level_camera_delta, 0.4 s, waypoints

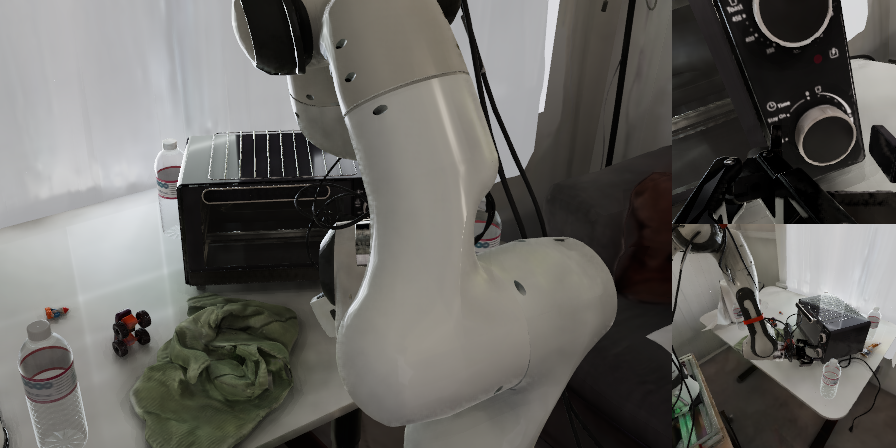R 69 695 1107, 9 25 96, 96 25 -15, 65. Camera 767, 0 49 87, 100 0 0

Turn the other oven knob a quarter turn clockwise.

R500501500500500500499
